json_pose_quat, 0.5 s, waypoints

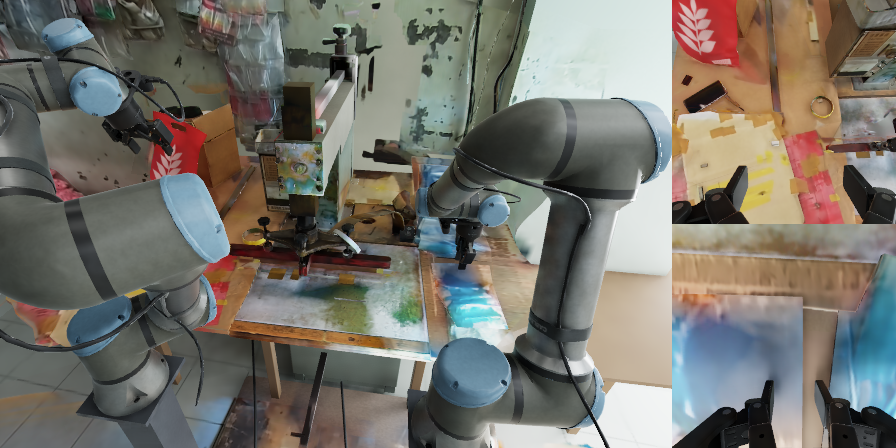R 523 -439 20, 0 0 -100, 100 8 0, 42. L 374 406 397, 45 -2 -89, -2 -100 1, 88. Camera -392 -178 740, 82 13 -55, 15 -99 0
{"right": {"position": [0.523, -0.439, 0.020], "rotation": [0.002, -0.677, -0.736, -0.002], "gripper": 0.042}, "left": {"position": [0.374, 0.406, 0.397], "rotation": [0.009, 0.973, -0.010, 0.232], "gripper": 0.088}}

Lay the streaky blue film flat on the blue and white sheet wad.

{"right": {"position": [0.523, -0.439, 0.016], "rotation": [0.004, -0.674, -0.739, 0.000]}}
